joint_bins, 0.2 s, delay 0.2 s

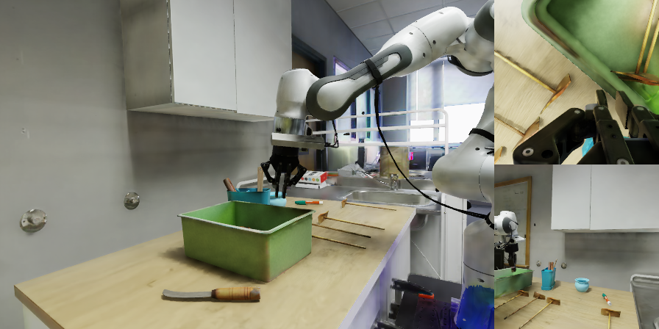R joints -125 24 137 -138 -23 127 76, 481 69 153, 17 1 -99, 77 63 14, 17. Camera 75 786 292, 59 -81 -6, -81 -59 -4

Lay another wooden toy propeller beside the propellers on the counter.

130 124 131 130 130 129 134 49
